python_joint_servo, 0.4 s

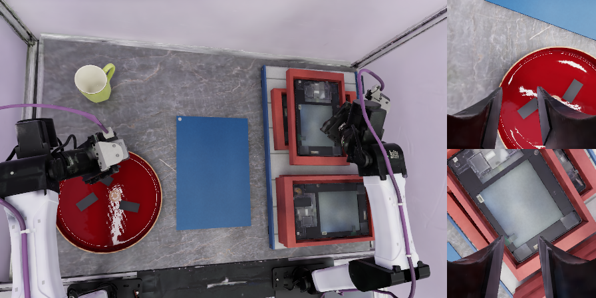R joints 4 111 111 -56 27 30, 472 -323 210, 54 -40 -74, -55 -83 4, 39. L joints 12 103 92 -69 48 77, 376 276 175, 26 -71 -65, -94 -35 1, 40. Camera 307 171 900, 13 -23 -96, -1 -97 23
right.servo_j([0.077, 1.945, 1.945, -0.976, 0.475, 0.520])
right.gripper.move(0.039)
left.servo_j([0.205, 1.801, 1.610, -1.212, 0.846, 1.336])
left.gripper.move(0.040)

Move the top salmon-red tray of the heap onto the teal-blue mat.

right.servo_j([0.078, 2.092, 2.145, -0.939, 0.236, 0.216])
right.gripper.move(0.040)
